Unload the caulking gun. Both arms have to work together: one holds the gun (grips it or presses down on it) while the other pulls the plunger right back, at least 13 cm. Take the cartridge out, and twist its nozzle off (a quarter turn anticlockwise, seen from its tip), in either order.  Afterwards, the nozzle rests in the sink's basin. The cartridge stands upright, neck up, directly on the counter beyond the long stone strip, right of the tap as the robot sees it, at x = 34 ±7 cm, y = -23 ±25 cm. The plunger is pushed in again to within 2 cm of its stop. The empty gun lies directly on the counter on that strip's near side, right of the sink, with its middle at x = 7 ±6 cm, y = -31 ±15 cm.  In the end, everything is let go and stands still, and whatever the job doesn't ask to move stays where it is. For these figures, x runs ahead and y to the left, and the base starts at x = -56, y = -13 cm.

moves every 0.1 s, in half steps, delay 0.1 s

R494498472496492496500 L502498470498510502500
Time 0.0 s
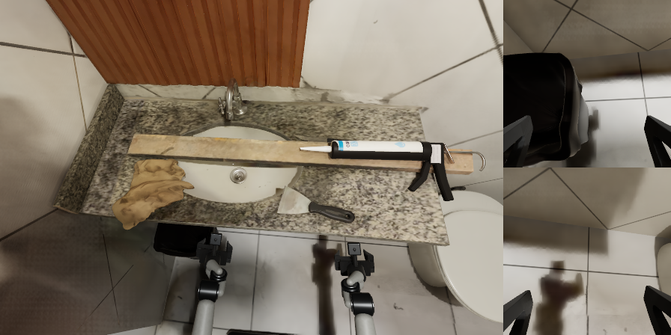C563 R578773292516567572598480497089e563717175 L443771304495566575598519490089e442717184

R490492447493482492500 L498500438496520502500
R493500452494486494500 L494510442494516502500
R492512446490486495500 L491522434492516505500
R484502439489480493500 L499508428494522502500
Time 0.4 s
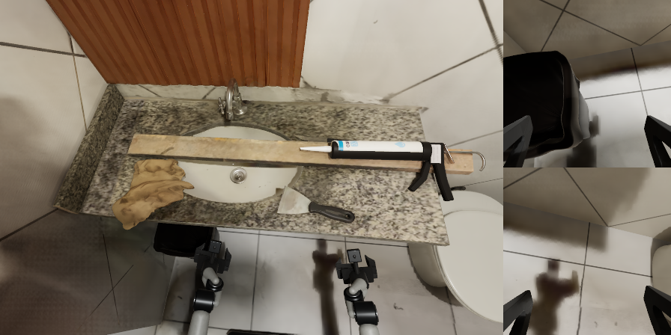C563 R577772284513570570597475507089e567717168 L444769295502565576596521480089e436718176

R489500453494486494500 L496504446496516502500
R495506452492488495500 L492514444494514502500
R487502453492486497500 L492506446494516502500
R491498453494484494500 L490502447496516504500
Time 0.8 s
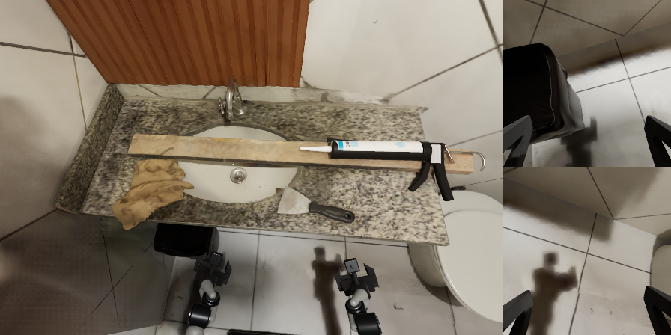C563 R576770275509573568594471519089e572716161 L445768285511567574592521467089e430717168

R492504468496492498500 L492506464496508502500
R492506472496494498500 L496506470496508500500
R490500477496492498500 L496502472496510502500
R492500474496492498500 L492500472498508502500
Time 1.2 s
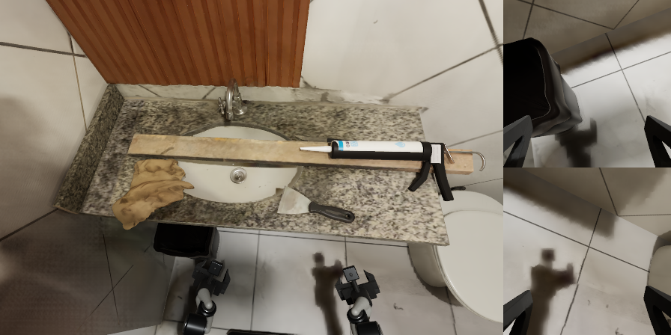C563 R575771270507574566592470524089e576715156 L445768279514568572590522462089e425715162

R493502478496494500500 L494504474498506500500
R493502480496494500500 L495506478498506500500
R495500482 L497504482498506502500
R495500484498496498500 L497500482498506502500
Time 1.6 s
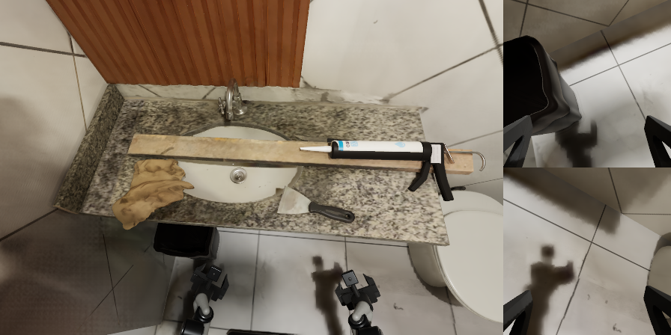C563 R574770266505576565590469529089e579713153 L445769275517568571588522458089e423714159

R495502482498496500500 L497500482498506500500
R495500488498496500500 L493502484
R495500492 L495504490
L498502496
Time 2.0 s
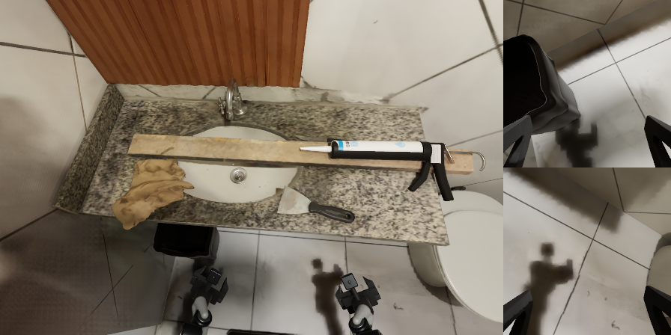C563 R574771263505577564590469531089e580712152 L445768273518569570587522456089e421713157

R496500498
hold
L498502496
L496500498
hold
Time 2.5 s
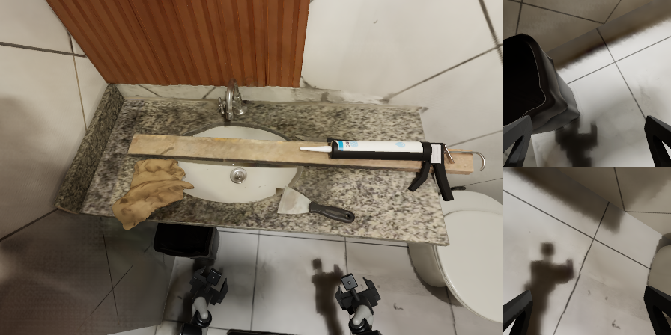C563 R573771263504577563590469532089e580712152 L445768272519569570587522455089e421713157

hold
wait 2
R500486500e500486500 L500486500e498486500
R500472500e500472500 L500472500e498472500
R500458502e500460500 L500460500e500460500
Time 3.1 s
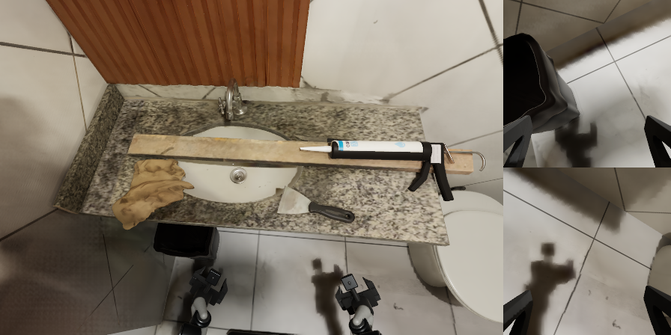C563 R573769263504577563590469532089e580711152 L444767272519569570587522455089e421711157

R500454502e500456500 L500456502e500456500
R500454502e500456500 L500454502e500456500
R502454502e500456500 L500456500e500456500
R502454502e502456500 L500456500e500456500
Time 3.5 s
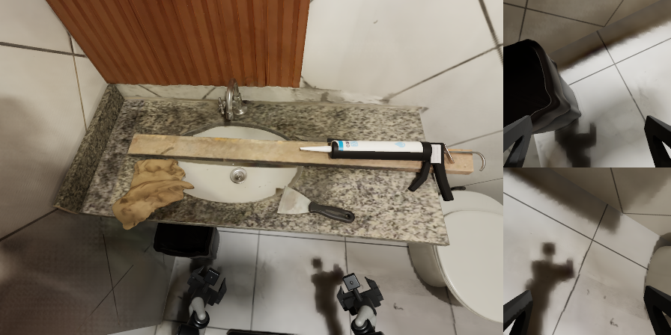C563 R573762263504577563590470532089e580704152 L444760272519569570587522455089e421704157

R502454502e502454500 L500456500e500456500
R500454502e500456500 L500456500e500456500
R502454502e500454500 L500456500e500456500
R500454502e500456500 L500456500e500456500
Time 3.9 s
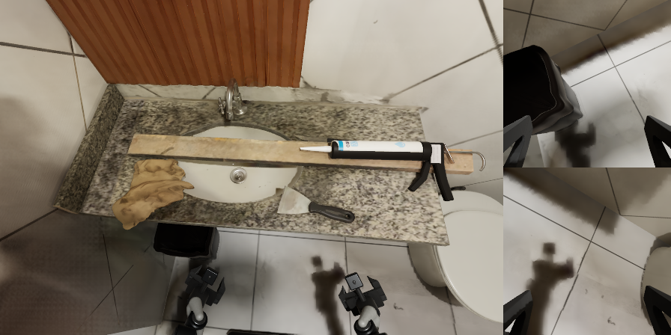C563 R573755263504577563590470532089e580697152 L445753272519569570587522455089e421697157

R502454502e500454500 L500456500e500456500
R502454502e500456500 L498456500e500456500
R502454502e500454500 L500456500e500456500
R502454502e500456500 L500456500e500456500
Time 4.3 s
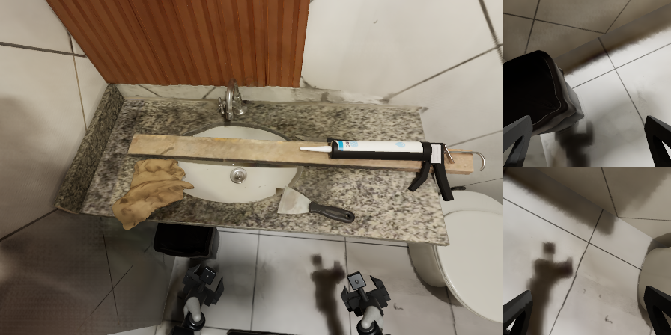C563 R573748263504577563590470532089e580690152 L445746272519569570587522455089e421690157

R502454502e500456500 L500456500e500456500
R502454502e502456500 L500456500e500456500
R500454502e502454500 L498456500e500456500
R502454502e500454500 L498456500e500456500
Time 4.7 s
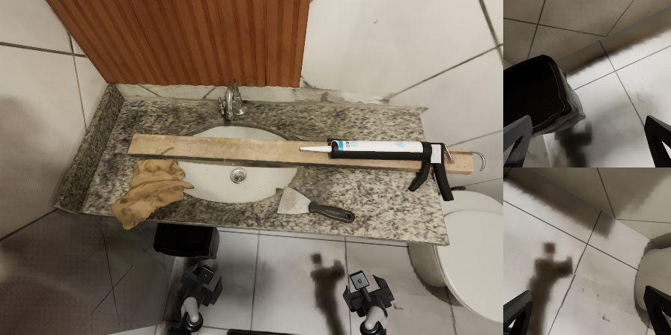C563 R573741263504577563590470532089e580683152 L445739272519569570587522455089e421683157

R502454502e500454500 L498456500e500456500
R502454502e500456500 L498456500e500456500
R502454502e500456500 L498458500e500456500
R502454502e500456500 L498458500e500456500
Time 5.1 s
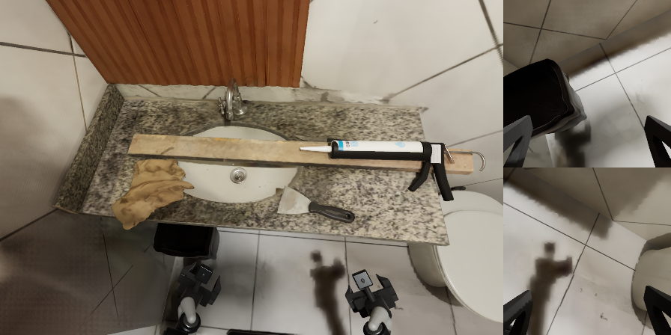C563 R573734263504577563590470532089e580676152 L445732272519569570587522455089e421676157

R500454502e500454500 L500456500e500456500
R500454502e500454500 L500456500e500456500
R500454502e500454500 L500458500e500456500
R502454502e502456500 L500458500e500456500
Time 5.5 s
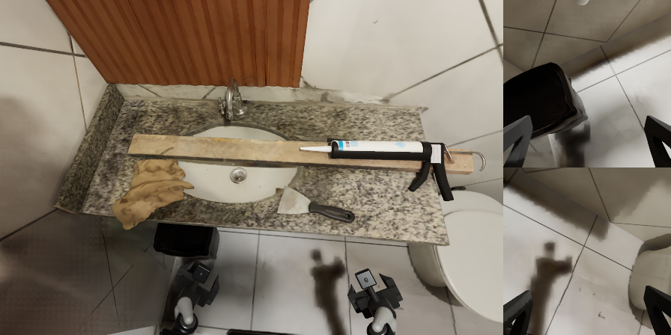C563 R573728263504577563590470532089e580670152 L445726272519569570587522455089e421670157

R502454502e502456500 L500458500e500456500
R500454502e500456500 L500458500e500456500
R500454502e500454500 L500458500e500456500
R500454502e500454500 L500456500e500456500
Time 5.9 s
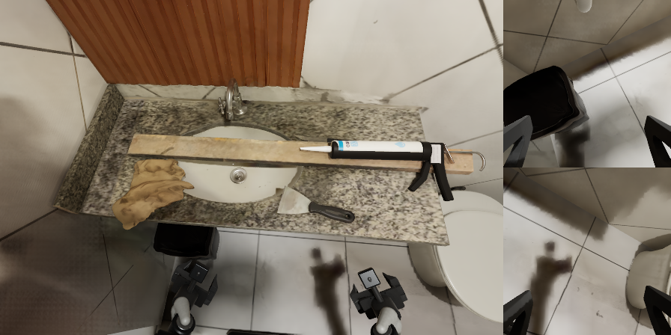C563 R573721263504577563590470532089e580663152 L445719272519569570587522455089e421663157

R502454502e500456500 L500456500e500456500
R502454502e500456500 L500458500e500456500
R500454502e500456500 L500458500e500456500
R500454502e500454500 L500458500e500456500
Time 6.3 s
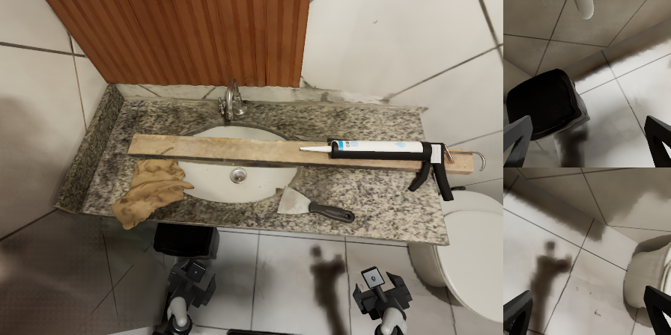C563 R573714263504577563590470532089e580656152 L445712272519569570587522455089e421656157

R500454502e502454500 L500456500e500456500
R502454502e502454500 L500456500e500456500
R502454502e500456500 L500458500e500456500
R500454502e500456500 L500458500e500456500
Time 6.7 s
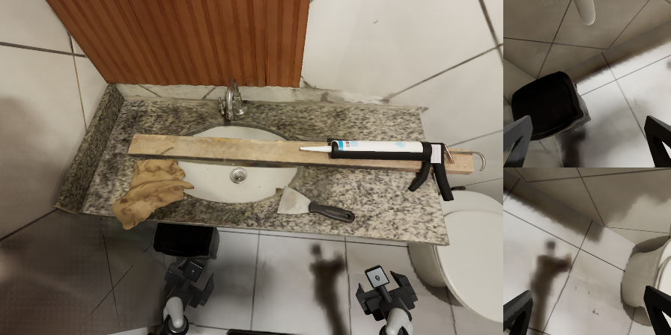C563 R573706263504577563590470532089e580648152 L445704272519569570587522455089e421648157

R500454502e500456500 L500458500e500456500
R500454502e500454500 L500456500e500456500
R500454502e502454500 L500456500e500456500
R502454502e502454500 L500456500e500456500
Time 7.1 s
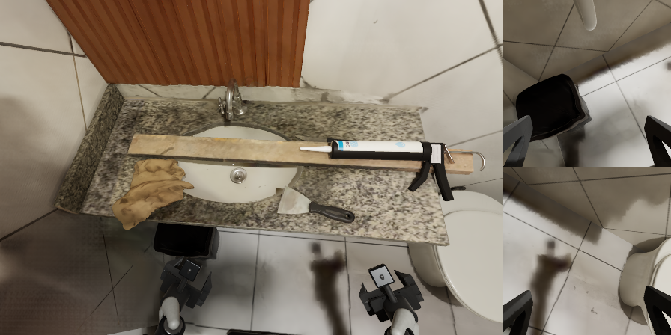C563 R573700263504577563590470532089e580642152 L445698272519569570587522455089e421643157

R502464502e500466500 L500468500e500466500
R502478502e500480500 L500482500e500480500
R502490502e500490500 L500492500e500490500
R504496500e500494500 L500496500e502494500
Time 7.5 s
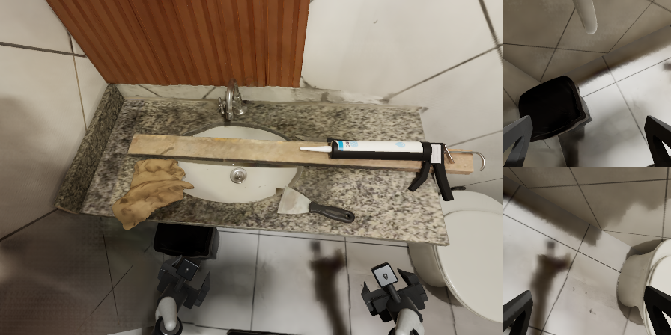C563 R573695263503577564590470532089e581637152 L445693272519569570587521455089e420637157

R502496500e500494500 L500496500e502494500
R504498500e500494500 L500496500e502494500
R502498500 L500496500
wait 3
R496476500493486492500 L514474497496516502500
R492452499485472487500 L532448496492532503500
R488430507485464485500 L540434495490540503500
R493426511487466483500 L534430500490538505500
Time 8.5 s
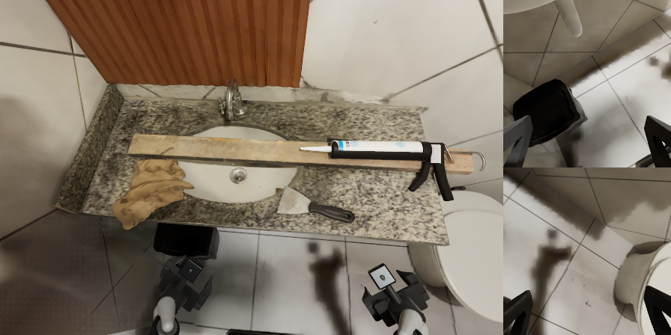C563 R572689262500582557582468547089e588630155 L450686271530572562577520440089e414632159

R488434503485466483500 L536436496490538505500
R488436503485466485500 L536436496490538505500
R496430506485466483500 L534436496490538505500
R496430506485466483500e544396553 L536434496490538505500
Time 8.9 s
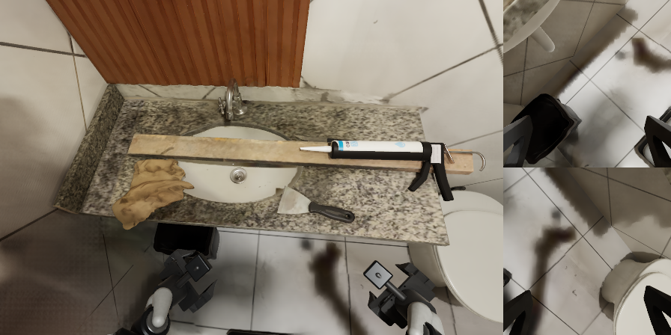C563 R568679260496589545565469569089e599614163 L457674270542577547558517420089e405622167

R494428506487466483500 L538434493490538503500e466426554
R497426508487466483500 L541438491488538503500e470424554
R495424512487466483500 L534436504490538505500
R491424515487466485500 L531432516492538505500
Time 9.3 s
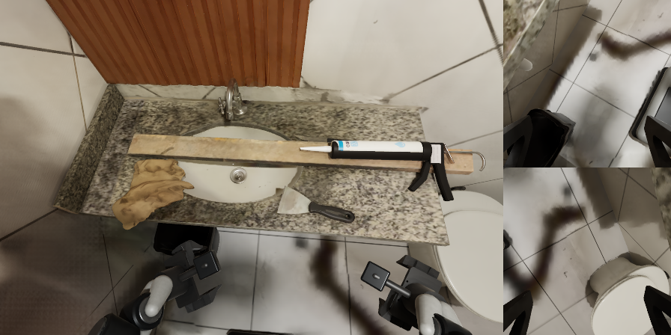C563 R567667259497595531544473586089e604597172 L467662267552581528534510407089e401610178

R494414534489466485500 L517434549492536505500
R499410546487466485500e491422547 L515434575492536505500
R502414562493476488500e485442547 L512438583496528502500
R501422570499484492500 L513444575498524500500
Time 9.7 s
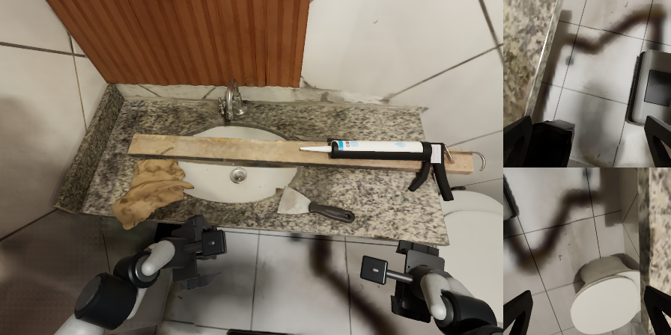C563 R567653265500598520523480595089e603585179 L468651279553584510511505401089e404603192

R498438564500488494500 L510460561496520500500
R495460540498492498500 L511474541496514500500
R494466532498492498500 L510478533496514500500
R498470532498492496500 L508482532496514500500
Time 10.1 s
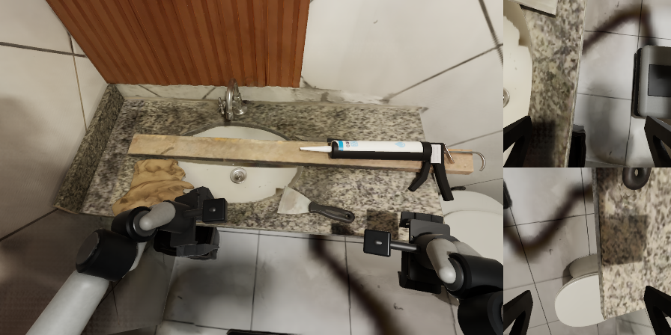C563 R567645274501598519518481597089e601581185 L469645288553585503501503400089e410601201

R498466534500492496500 L506482530498512500500
R496472526500494498500 L509484521498510500500e520472529
R498478522498496498500 L505490516496508500500e516468525
R499480518 L503490516498506500500
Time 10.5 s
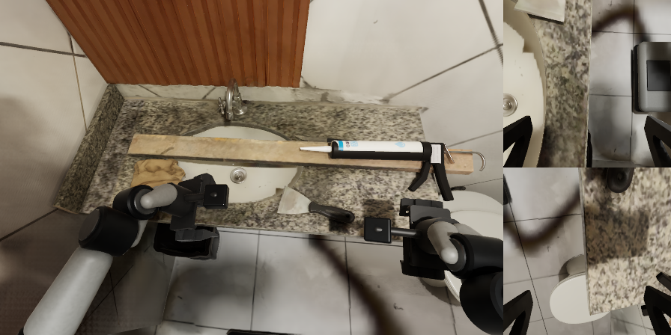C563 R567641279502599517515483597089e599581188 L470643293553585498494501400089e414598207

R497480518500494498500 L503488516500506500500
R497480516 L507492510498508500500
R499480516 L503494510496506502500e513476517
R499480516 L503492512496506502500e513470517
